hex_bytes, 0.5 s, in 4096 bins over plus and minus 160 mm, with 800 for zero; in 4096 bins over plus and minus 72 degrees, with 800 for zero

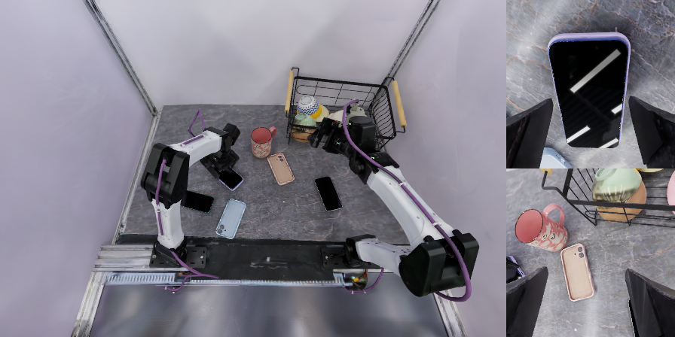R 222 623 472, -23 46 85, 92 38 4, 85. L -151 822 461, -26 95 18, 69 5 72, 81. Camera 854, -2 87 50, 100 3 0

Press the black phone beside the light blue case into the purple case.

80080080080080080000080680B8018008008000BC
